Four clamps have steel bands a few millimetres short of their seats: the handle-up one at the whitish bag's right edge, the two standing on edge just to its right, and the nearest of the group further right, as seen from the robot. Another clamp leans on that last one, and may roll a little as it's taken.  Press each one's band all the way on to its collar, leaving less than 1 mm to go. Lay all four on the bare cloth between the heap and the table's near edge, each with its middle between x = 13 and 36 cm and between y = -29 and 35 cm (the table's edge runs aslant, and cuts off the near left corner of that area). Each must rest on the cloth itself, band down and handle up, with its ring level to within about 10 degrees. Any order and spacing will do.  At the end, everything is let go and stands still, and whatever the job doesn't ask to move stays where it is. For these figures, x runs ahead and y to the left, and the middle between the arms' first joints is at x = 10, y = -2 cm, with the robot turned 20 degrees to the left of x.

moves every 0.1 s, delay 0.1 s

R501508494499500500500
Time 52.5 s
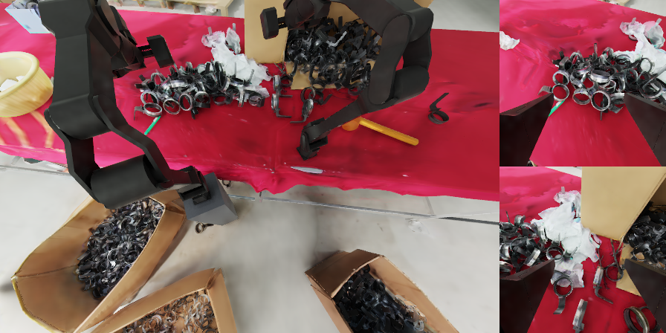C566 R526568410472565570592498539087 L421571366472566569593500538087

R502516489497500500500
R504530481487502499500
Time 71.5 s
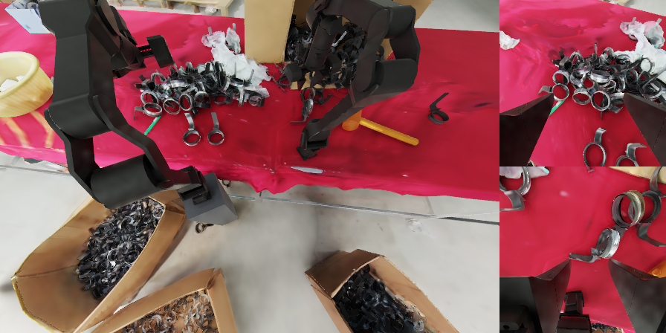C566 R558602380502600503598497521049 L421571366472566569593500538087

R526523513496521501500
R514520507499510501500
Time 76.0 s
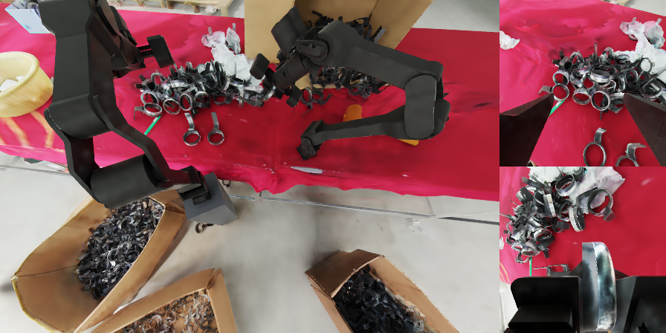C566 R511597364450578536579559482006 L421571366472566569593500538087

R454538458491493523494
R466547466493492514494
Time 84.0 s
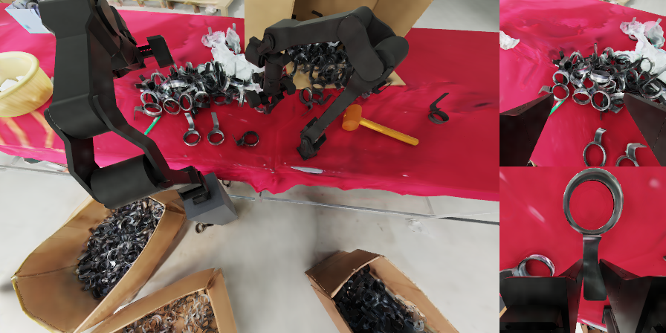C566 R522617364502600499591498541017 L421571366472566569593500538087

R514520458
R510521471
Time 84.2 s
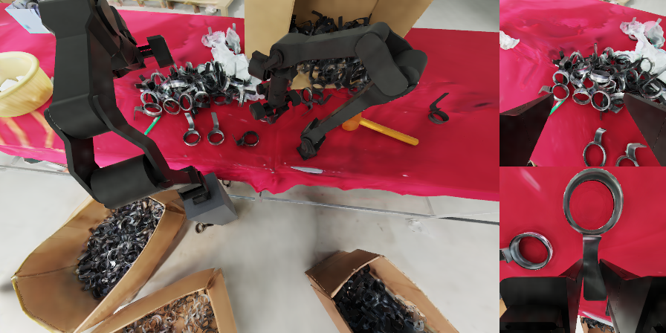C566 R526620354503600499591498541017 L421571366472566569593500538087

R505517486
R502514493
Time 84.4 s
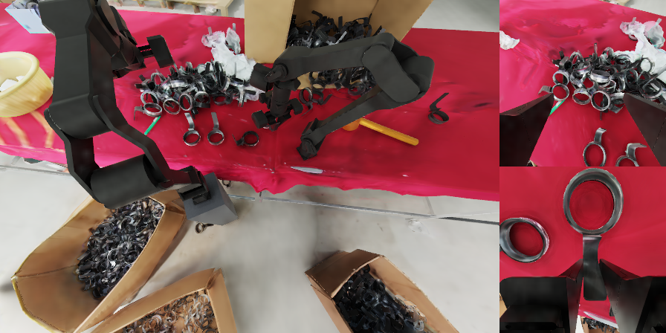C566 R528624349503600499591498541017 L421571366472566569593500538087

R500507498
R500502499
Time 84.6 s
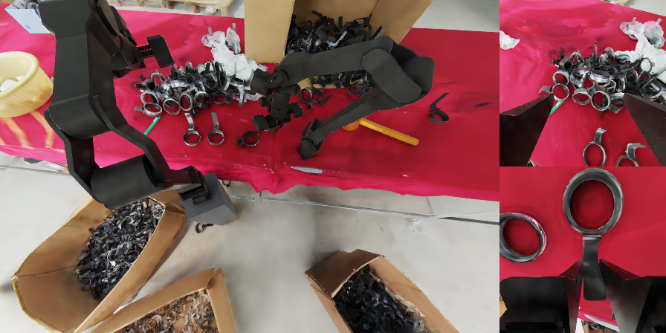C566 R528626348502600499591498540017 L421571366472566569593500538087

hold
hold
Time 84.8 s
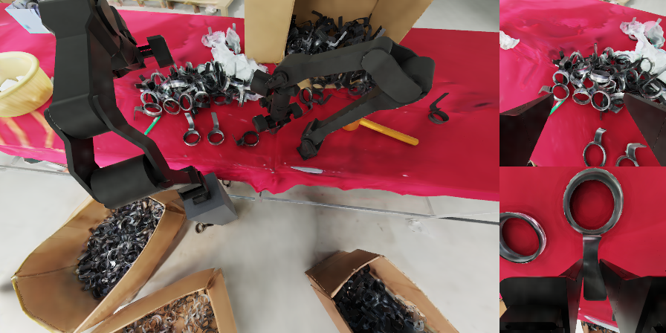C566 R528627348502600500591498541017 L421571366472566569593500538087

R500500500500500500521
R500500500500500500521
R497500507500500500528
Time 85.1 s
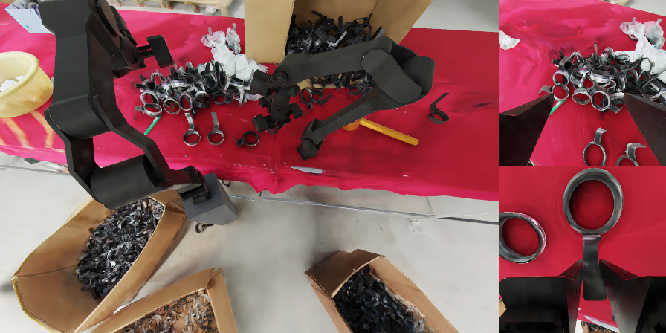C566 R528627348502600500591498541037 L421571366472566569593500538087

R493499515500500500508
R488499527500500500519
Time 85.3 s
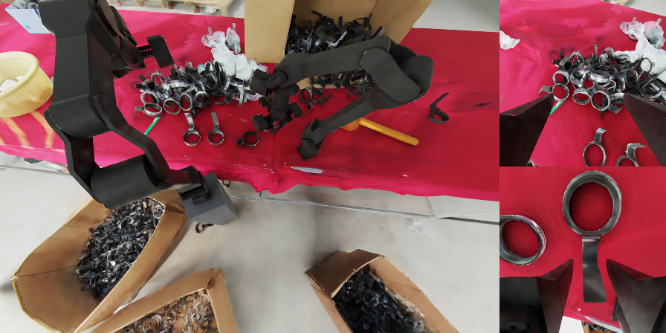C566 R527627350503600499592498540043 L421571366472566569593500538087

R485499534500500500514
R486505531500500501507
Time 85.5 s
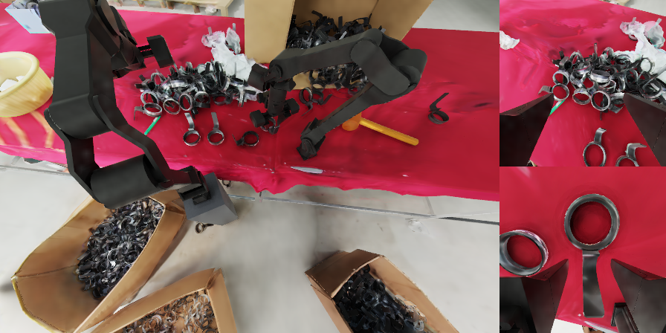C566 R524626357503600499592498540062 L421571366472566569593500538087

R489510525
R494513513
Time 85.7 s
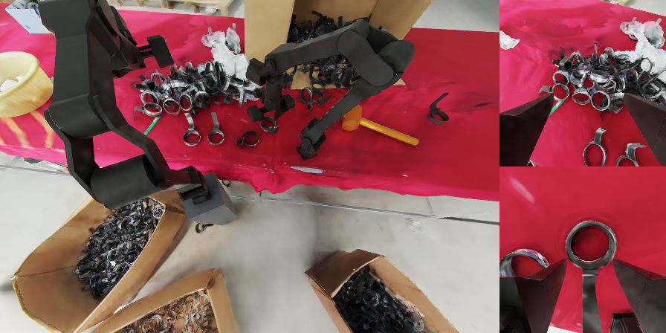C566 R522628361502600499592498540058 L421571366472566569593500538087

R497511505
R500510501
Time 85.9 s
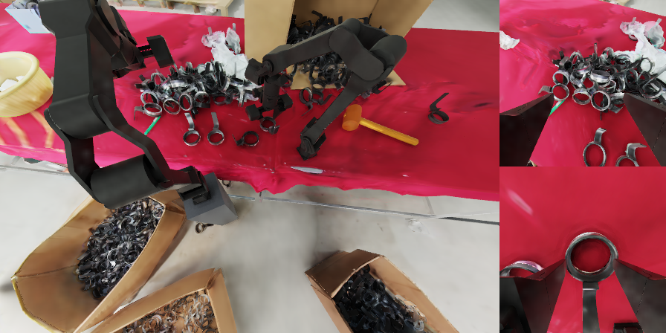C566 R521630364502600499592499540059 L421571366472566569593500538087

R500510501
R500506500
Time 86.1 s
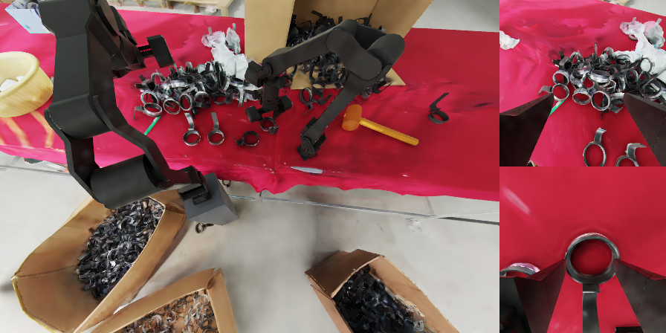C566 R521632364501600499592499540059 L421571366472566569593500538087

R501504499
R501503500
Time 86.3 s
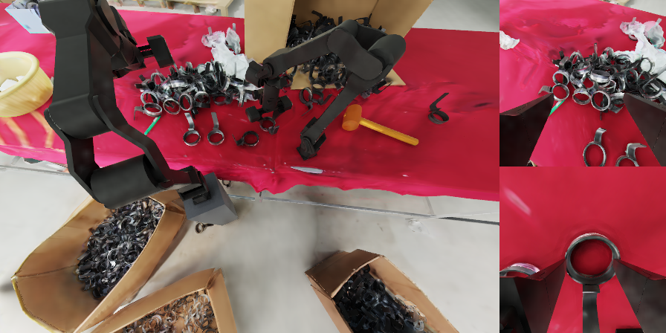C566 R521632364501600500591499540059 L421571366472566569593500538087

R502503499
R501503499
R501503499
R501503499
R501503499
R501503499
R501494500
R501486500
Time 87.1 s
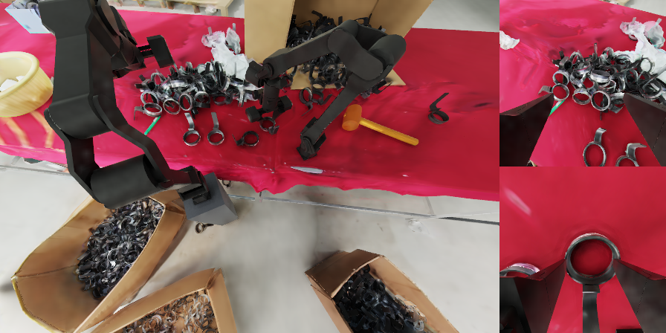C566 R521632364501600499591499540059 L421571366472566569593500538087

R500471501
R499458502
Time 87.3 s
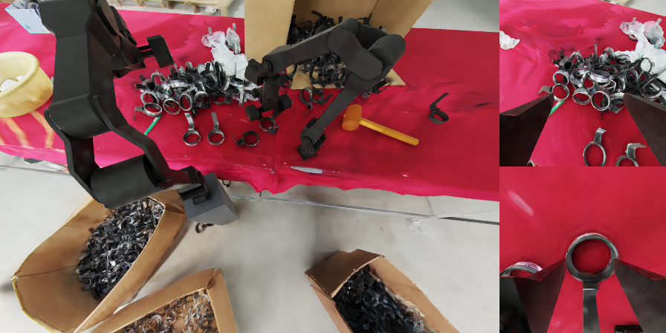C566 R521629364501600499591499540059 L421571366472566569593500538087

R499455504
R498458505
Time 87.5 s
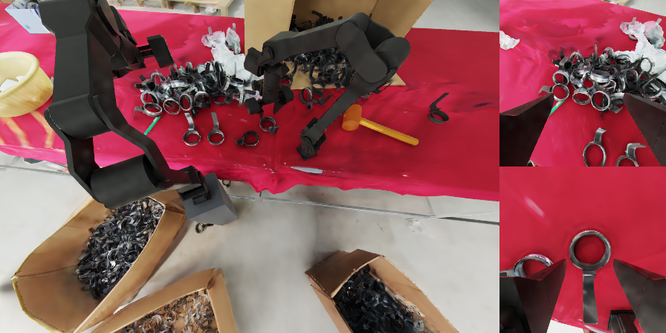C566 R521618364502600499592499540059 L421571366472566569593500538087

R497469505
R498479504
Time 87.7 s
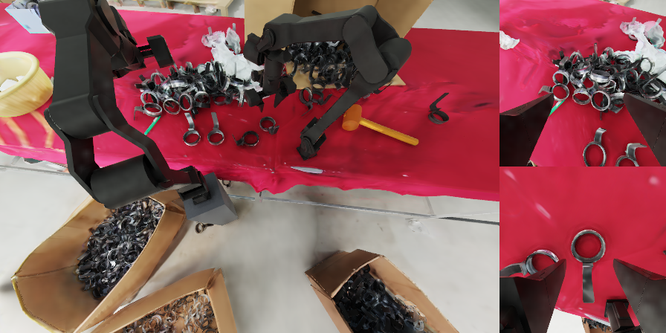C566 R520612365502600499592499540059 L421571366472566569593500538087

R500491502
R500497501
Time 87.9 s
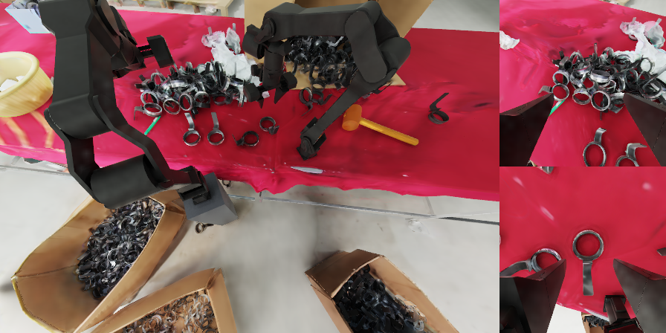C566 R520609366502600499592499540059 L421571366472566569593500538087

hold
hold
